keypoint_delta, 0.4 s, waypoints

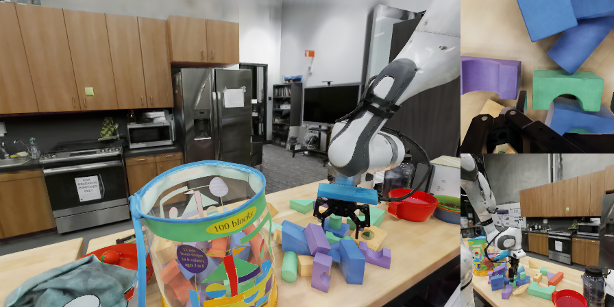R 312 414 595, -4 100 -8, -88 0 48, 88. Camera 461, -1 24 97, 100 4 0

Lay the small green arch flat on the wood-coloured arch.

R499524499504500497497500502
